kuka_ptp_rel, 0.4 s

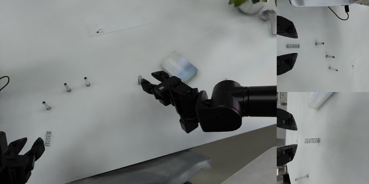R joints -61 -40 96 -97 94 -5 43, 556 -70 93, 75 24 -62, -31 95 0, 34. L joints 11 14 16 -135 -16 72 -45, 425 336 138, 69 -17 -71, -26 -97 -2, 36. Camera 163 79 888, 40 -11 -91, -27 -96 0

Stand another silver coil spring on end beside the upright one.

R: PTP_REL {A1 -2.12, A2 -20.87, A3 0.47, A4 -19.81, A5 0.67, A6 -1.31, A7 -1.37}
R: GRIP(34.6)
L: PTP_REL {A1 -4.98, A2 1.06, A3 -5.12, A4 15.37, A5 3.47, A6 -4.75, A7 7.51}
L: GRIP(34.6)
